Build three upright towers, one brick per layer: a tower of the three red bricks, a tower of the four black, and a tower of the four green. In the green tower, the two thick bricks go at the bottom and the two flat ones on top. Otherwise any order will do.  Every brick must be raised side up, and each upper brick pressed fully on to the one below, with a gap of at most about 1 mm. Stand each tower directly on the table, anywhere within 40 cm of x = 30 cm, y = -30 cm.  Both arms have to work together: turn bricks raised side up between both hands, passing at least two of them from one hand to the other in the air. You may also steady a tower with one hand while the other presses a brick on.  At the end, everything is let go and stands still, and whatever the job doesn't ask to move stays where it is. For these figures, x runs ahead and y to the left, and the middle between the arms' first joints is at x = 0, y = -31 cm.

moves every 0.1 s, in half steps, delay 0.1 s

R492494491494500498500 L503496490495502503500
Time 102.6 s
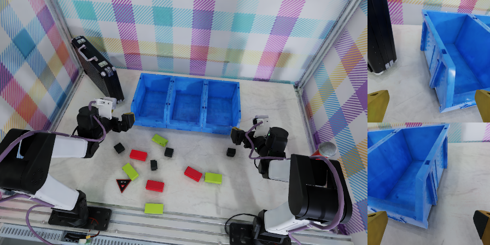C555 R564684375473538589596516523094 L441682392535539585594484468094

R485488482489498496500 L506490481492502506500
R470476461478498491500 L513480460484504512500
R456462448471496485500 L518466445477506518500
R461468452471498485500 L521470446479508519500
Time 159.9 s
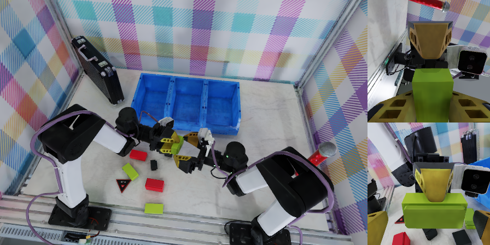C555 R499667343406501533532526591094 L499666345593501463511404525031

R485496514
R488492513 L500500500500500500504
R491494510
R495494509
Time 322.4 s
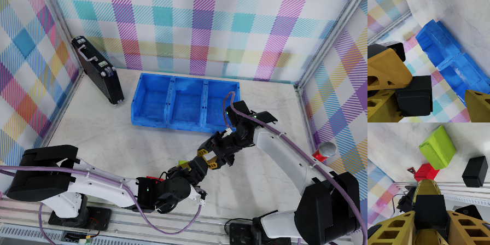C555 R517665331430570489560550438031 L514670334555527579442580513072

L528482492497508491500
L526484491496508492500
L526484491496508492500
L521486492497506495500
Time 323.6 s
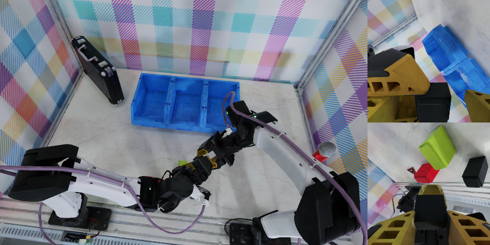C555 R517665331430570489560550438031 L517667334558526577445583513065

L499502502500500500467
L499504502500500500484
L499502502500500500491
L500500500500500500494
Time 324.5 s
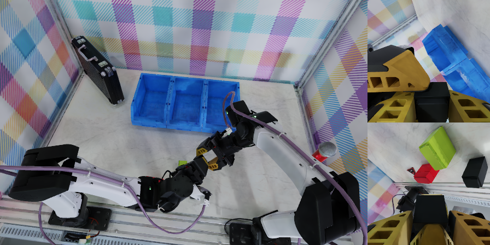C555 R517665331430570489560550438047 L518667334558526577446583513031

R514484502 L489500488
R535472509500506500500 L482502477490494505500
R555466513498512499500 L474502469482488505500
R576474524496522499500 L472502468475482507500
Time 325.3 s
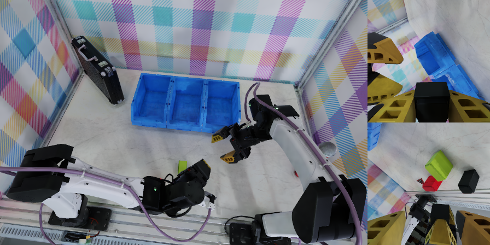C555 R531661339430571503550552430055 L518668329553539576446584494031

R556496522497524501500 L464518480470474514500
R529496509497512501500 L466532476467474517500
R509496499 L463544471462474521500
R503496497 L469542467455470521500
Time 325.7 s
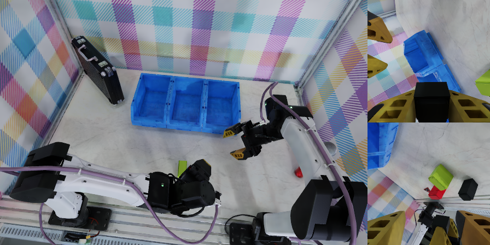C555 R539660343431571511541552425055 L518668327543551574449582474031

R503496497 L469536465452468518500
R504498495 L463536465452468520500
R502498494 L457540465451468522500
R502500494 L454540466451468522500
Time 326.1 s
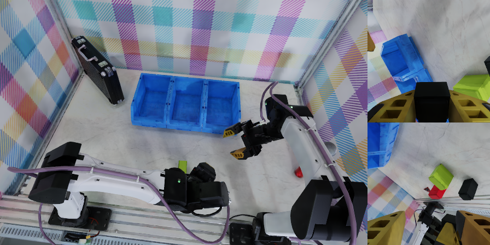C555 R539660343431571511542552426055 L520671323534568566453572449031

L454538466448466523500
L455536471448466523500
L454534473448466523500
L453534470448466523500
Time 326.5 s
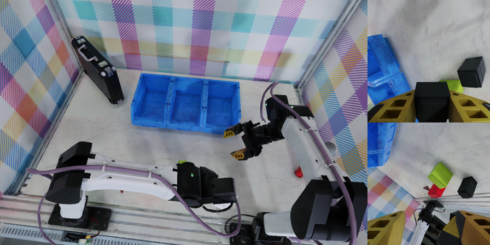C555 R539660343430571510541552425055 L520675318524583550460556427031

L454532466448466523500
L456530467448466523500
L457530465448468525500
L456528467446468525500
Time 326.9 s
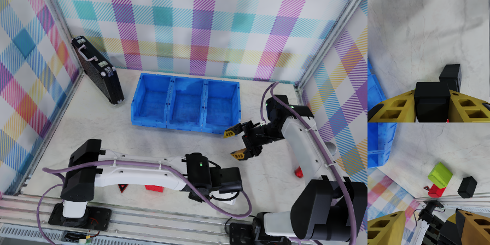C555 R539660343430571510541552425055 L521679315516593532471535411031

L456528467446468525500
L453530475455474523500
L454530481466480523500
L454528485472486521500
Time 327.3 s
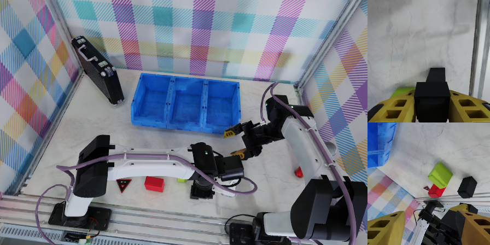C555 R539660343430571510541551425055 L520683314511599513484514402031

L457522484481492521500
L456524488485494520500
L455526490490496520500
L456528494491498520500
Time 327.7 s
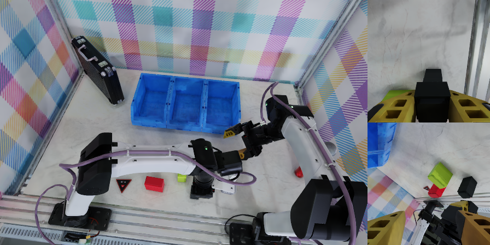C555 R539660343430571510541551425055 L520685314510599506487507401031

L456530499494498519500
L460528500494498519500
L461524496495500517500
L464520493495500517500
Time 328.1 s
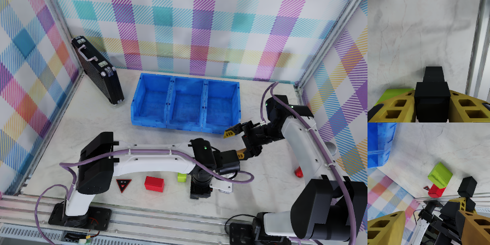C555 R539660343430571510541551425055 L518687315508600505488506401031

L464516488495500517500
L464514488495502517500
L464514488495502517500
L464514488495502517500
L468514490495500515500
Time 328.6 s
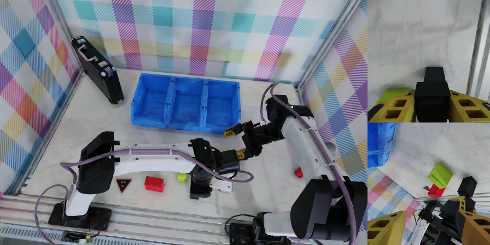C555 R539660343430571510541551425055 L518687315508600504489505401031

L471510493496500513500
L475506494498500512500
L482502496499500508500
L490500497
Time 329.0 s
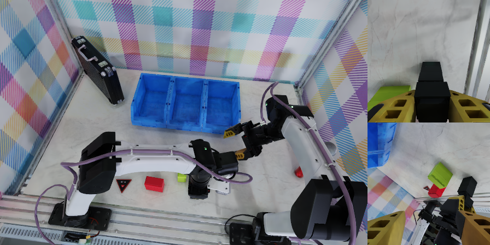C555 R539660343430571510541551425055 L515689315503600503488503401031

L496500499
hold
hold
hold
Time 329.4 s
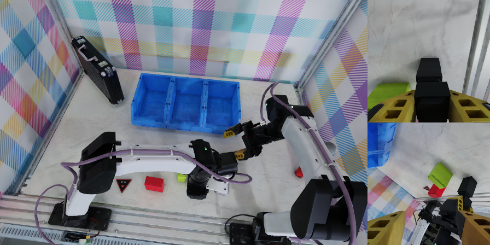C555 R539660343430571510541551425055 L514689314501600502488503401031

hold
L501502504
L498504508500498500500
L498504506
L498504506
L500502506
L500502506
L500502506
L500502506
L502502507
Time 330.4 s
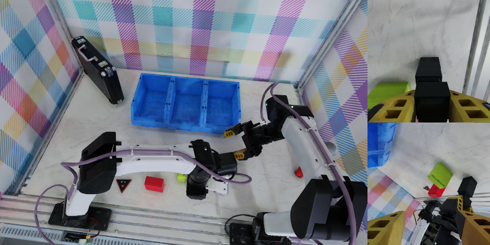C555 R539660343430571510541551425055 L513689314500600502488502401031

L503500505
L503500503
L504500501
L504498499
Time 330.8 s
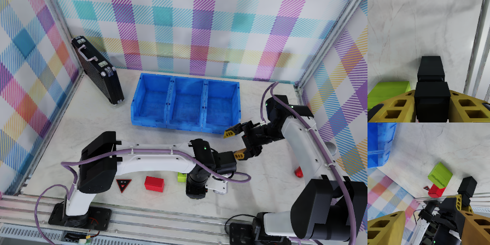C555 R539660343430571510541551425055 L513690315500600502489502401031

L506498500
L506498500
L506498502
L506498502
L506498502
L504498501
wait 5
L502506501499500502500
L499512502
L500514500499500504500
L500514500499500504500
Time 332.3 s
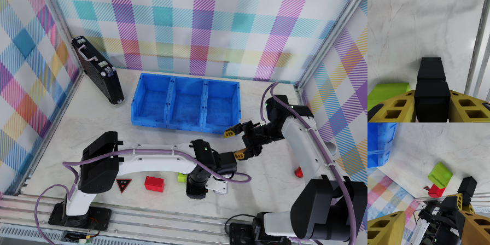C555 R539660343430571510541551425055 L513691315500600502489502401031

L498518499498500506500
L497524501498500508500
L496526501499500508500
L496522501499500508500
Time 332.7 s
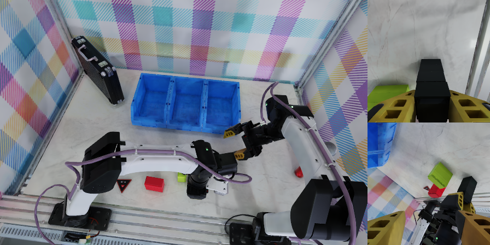C555 R539660343430571510541551425055 L514692315499600502489502401031

L494518500500500506500
L494518500500500506500
L494518500
L494518500500500506500
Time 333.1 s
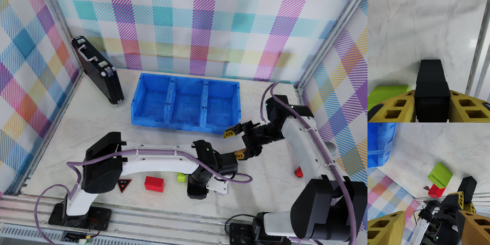C555 R539660343430571510541551425056 L514692315498600502489502401031

L494518500500500506500
L494518500
L494518500
L494518500
L494518500
L494518500
L494518500
L494518500
L492522499500500506500
L492528499499500508500
L492528499499500508500
L492528499499500508500
L492526499499500508500
L492526499499500508500
L492528499499500508500
L492526499499500508500
L492526499499500508500
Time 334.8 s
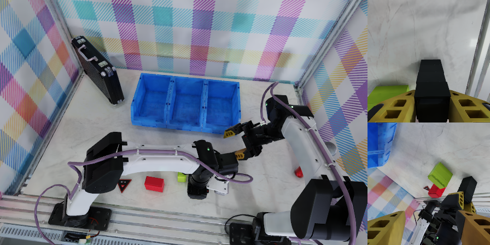C555 R539660343430571510541551425056 L514692315498600502489501401031

L492526499499500508500
L492528499500500506500
L492528499500500506500
L490528499500500506500
L488526498499500508500
L488528498499500508500
L490516499501500504514
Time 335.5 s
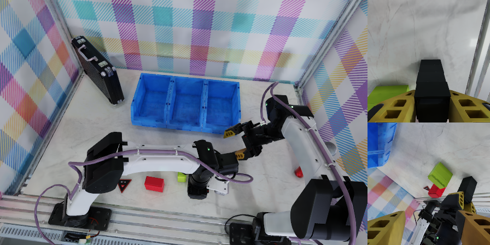C555 R539660343430571510541551425056 L514692315498600502489501401031

L492504499500500500506
L494492500501500498519
L496470501502500492514
L504456501503500490510
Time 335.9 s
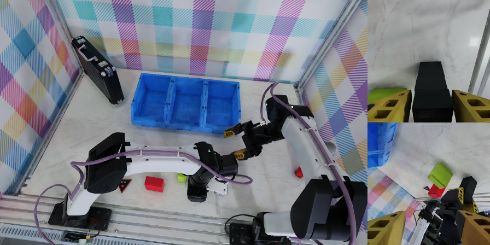C555 R539660343430571510541551425056 L514694315497600501489501401049

L506446502503500490500
L508424502504500489500
L510402503504500489500
L486396504502500492500
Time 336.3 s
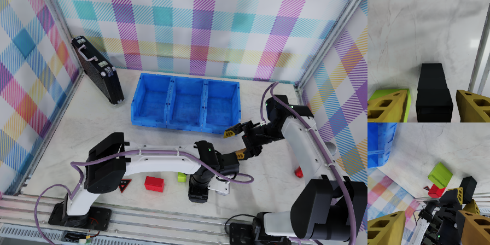C555 R539660343430571510541551425056 L516692315499600502489502401054

L458398506
L422420509500502500500
L401430513501504498500
L389446513500506500500
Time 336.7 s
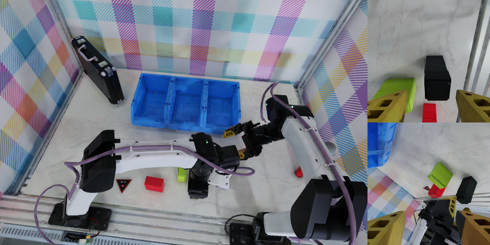C555 R539660343430571510541551425056 L512684317500600502490502401054

L393460512501508498500
L401474513501510496500
L403482513502510494500
L436478511503508490500
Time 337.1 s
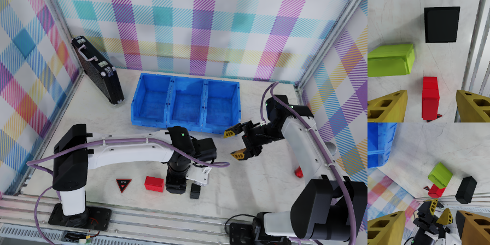C555 R539660343430571510541551425056 L495683320496600501488500401054

L446482510504508489500
L453488510504510487500
L447494508503508490500
L453488510504508489500
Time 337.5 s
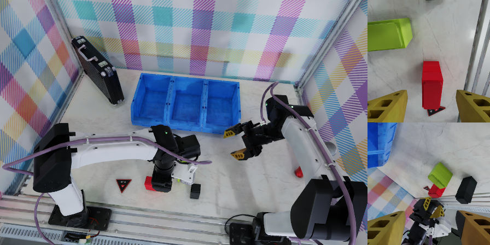C555 R539660343430571510541551425056 L484685321495600500486499401054

L466484508504506489500
L480482504506506489500
L485486501506506489500
L489490501506504489500
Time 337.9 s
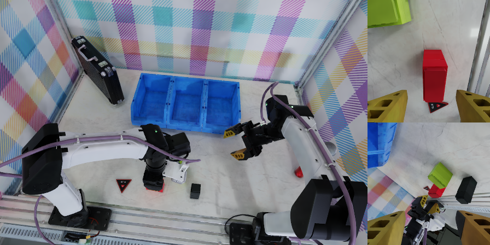C555 R539660343430571510541551425056 L479686323495600500485499401054

L485492500505504491500
L487490502505502491500
L489490503505502491500
L489492503505502491500
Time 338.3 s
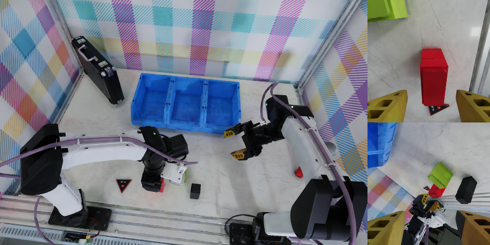C555 R539660343430571510541551425056 L478689323495600500484499401054

L489488503506502489500
L491484501506502489500
L495478503506502489500
L499476502506502489500
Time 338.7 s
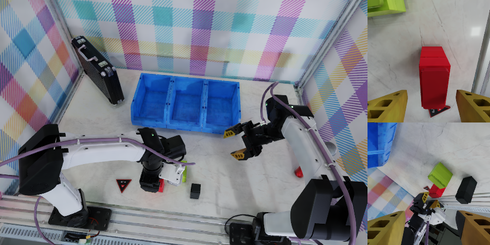C555 R539660343430571510541551425056 L476691323495600500484499401054

L497476501505502491500
L496480501502502492500
L496488501
L494496498
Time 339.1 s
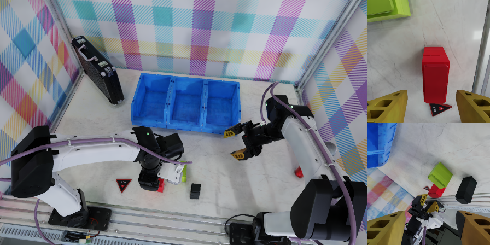C555 R539660343430571510541551425056 L477688324500600502483502401054

L497502497
L497500497
hold
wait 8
L499506496
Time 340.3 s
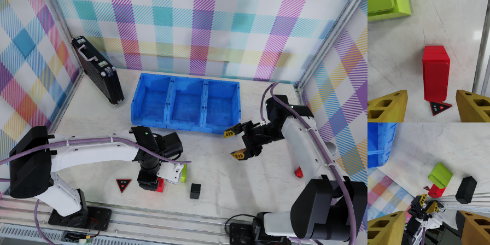C555 R539660343430571510541551425056 L476688324500600502483502402054

L499512496
L500524494
L502534492
L509540497
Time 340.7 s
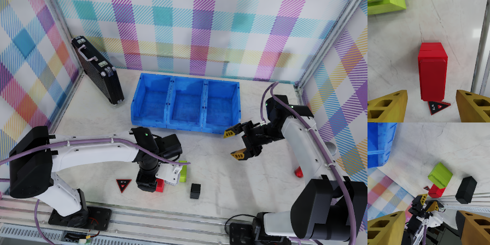C555 R539660343430571510541551425056 L474689323498600501482500402054

L518538502502500494500
L522532505502498492500
L524528503502498492500
L520528502
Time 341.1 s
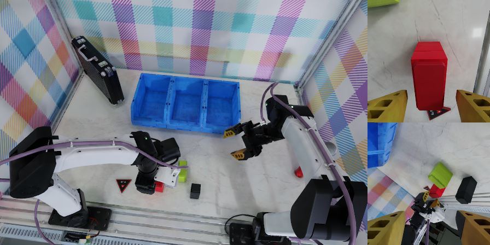C555 R539660343430571510541551425056 L473693322498600501482501402054

L520522502501500496492
L518520502501500498492
L518516502501500498495
L516516501
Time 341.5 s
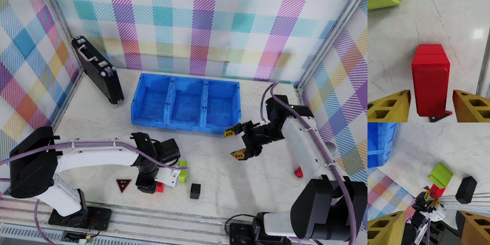C555 R539660343430571510541551425056 L474694322499600502483501402046

L516514501
L516514501
L514512502501498498489
L510508501501498498489
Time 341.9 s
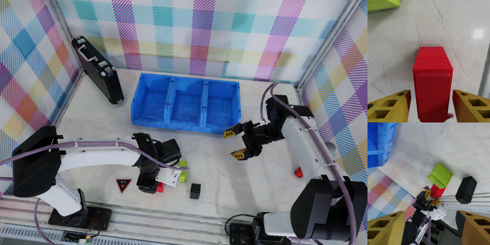C555 R539660343430571510541551425056 L475696323499600502483501402044

L506502500501498498494
L503500499
hold
hold
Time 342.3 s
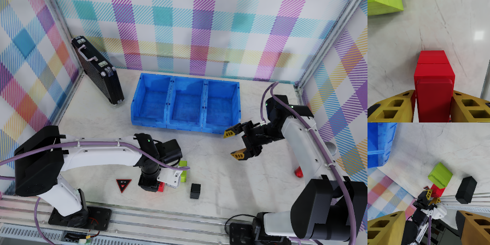C555 R539660343430571510541551425056 L476696323500600502484502401036

L499500497500500500488
L499500497500500500488
L499500497500500500493
L498500499499500502494
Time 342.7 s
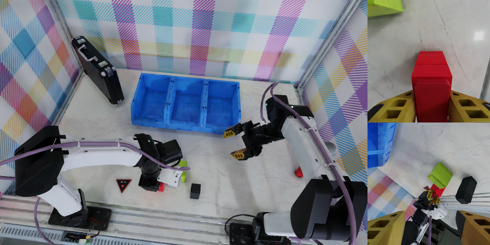C555 R539660343430571510541551425056 L476696323500600502484502401031

L498500499500500500494
L498500499500500500504
hold
L496506499499500504500
L494512498496500505500
L492518498496502507500
L490522497494500511500
L491524495494500511500
L491522495494500511500
L490522497495502509500
L490522497495502509500
L490522497495500509500
L491522495495500509500
L490522497495500509500
L491522495495500509500
L490522497495502509500
L490522497495500509500
L490522497495500509500
L491522495495500509500
L491522495495502509500
L490522497495500509500
L489528494494500511500
L487534494494502513500
L487534494494502513500
L487532494494500513500
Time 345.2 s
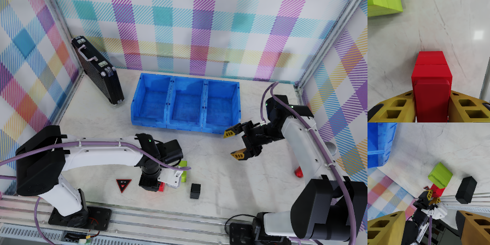C555 R539660343430571510541551425056 L476696323499600502484501401031

L487534494494500513500
L487532494494500513500
L487532494494500511490
L487532494494500511490
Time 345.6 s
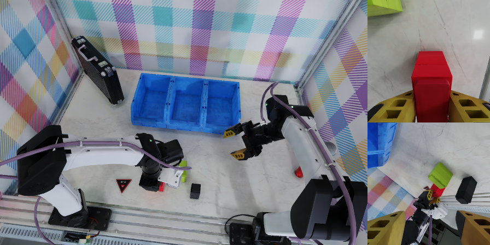C555 R539660343430571510541551425056 L476696323498600501484501401031

L487532494494502511504
L487532494494500511500
L487532494494500511500
L487534494494500511490
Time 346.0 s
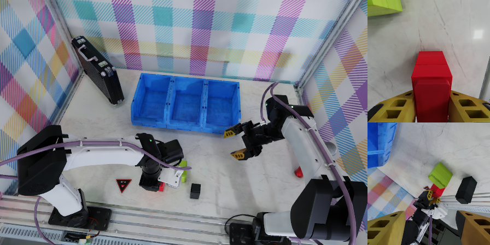C555 R539660343430571510541551425056 L476696323498600501484501401031

L487532494494502511490
L487532494494500511504
L487532494494500511500
L490518497496502505514
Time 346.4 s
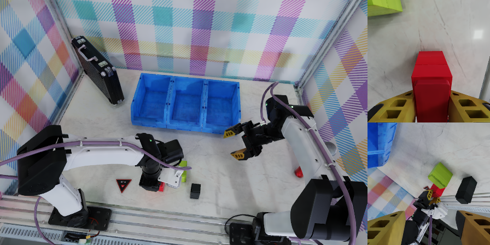C555 R539660343430571510541551425056 L476696323498600501484501401031

L496504499500502500506
L498496499501502496519
L509478505504500489513
L513470506506500489509
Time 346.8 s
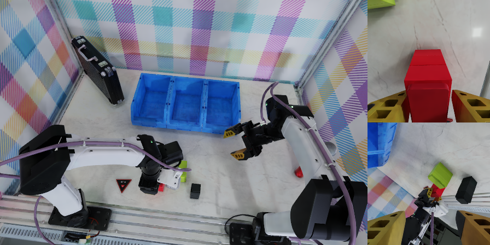C555 R539660343430571510541551425056 L475698322496600500484500401049

L515460507506500487500
L515444507506502489500
L516428509506500489500
L507414511503498490500
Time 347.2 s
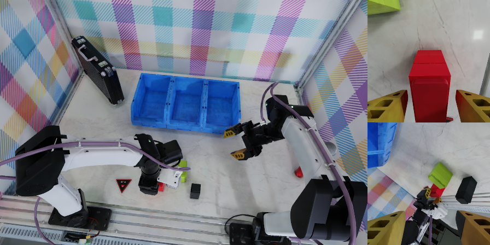C555 R539660343430571510541551425056 L476696323499600502484501401053

L493408510502496492500
L459414516501486496500
L434418523499476497500
L436436524498476499500
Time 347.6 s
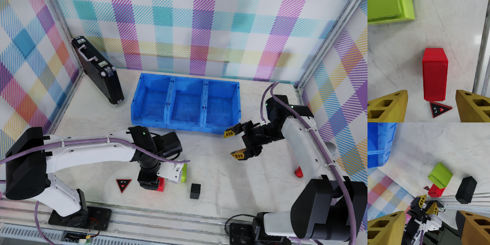C555 R539660343430571510541551425056 L476685324504600503486504401053

L451450516498482499500
L470464507498490499500
L477468507500490500500
L480466510501490498500
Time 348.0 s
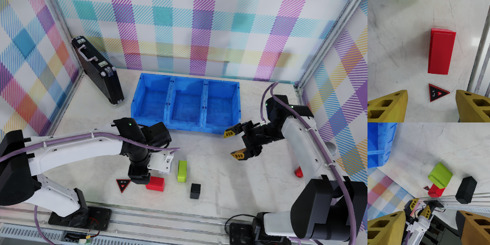C555 R539660343430571510541551425056 L469681326502600502494503400053

L487466508501492496500
L491468508504494495500
L494470506504496495500
L494472506504496495500
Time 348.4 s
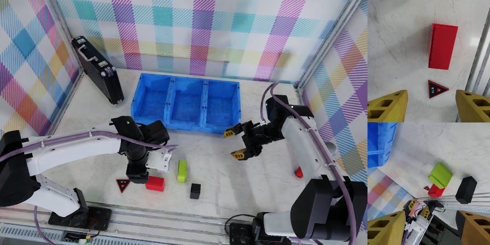C555 R539660343430571510541551425056 L468680327502600502497502400053

L494474506504496495500
L494474506
L496476507
L498484506
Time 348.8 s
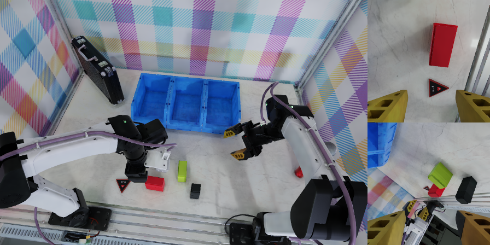C555 R539660343430571510541551425056 L467678327503600503498503400053

L499494502
L498502499
hold
hold
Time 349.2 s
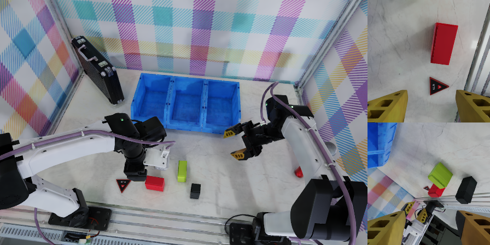C555 R539660343430571510541551425056 L467677327504600504498504400053

hold
hold
hold
hold
